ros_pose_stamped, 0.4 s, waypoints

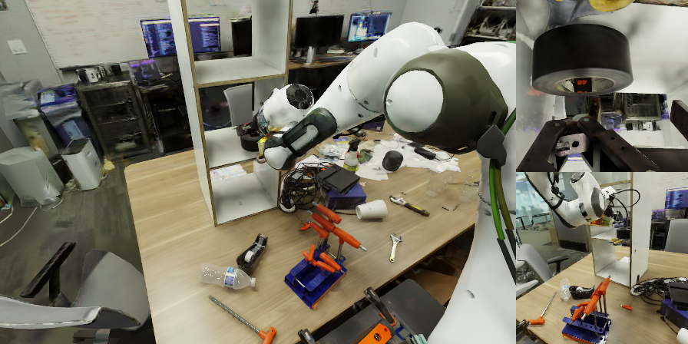R 781 28 415, 78 3 -63, -3 100 1, 66. Camera 28 368 832, 73 -36 -59, -44 -90 0
pose: {position: {x: 0.7812, y: 0.0282, z: 0.4154}, orientation: {x: -0.013, y: 0.903, z: 0.011, w: 0.430}}
gripper: {position: 0.0656}

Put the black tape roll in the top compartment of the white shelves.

pose: {position: {x: 0.8403, y: 0.0305, z: 0.3806}, orientation: {x: -0.014, y: 0.899, z: 0.009, w: 0.438}}
gripper: {position: 0.0660}
